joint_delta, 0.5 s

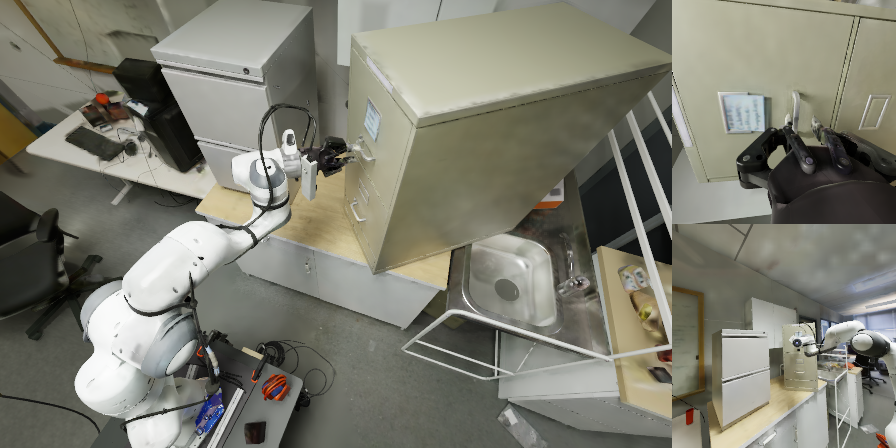R joints -38 13 31 -89 -100 138 8, 773 -261 647, 66 -74 -11, -7 8 -99, 42. Camera 158 -443 1224, 51 21 -83, 38 -92 0

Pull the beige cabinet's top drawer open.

R509544501550484494488501
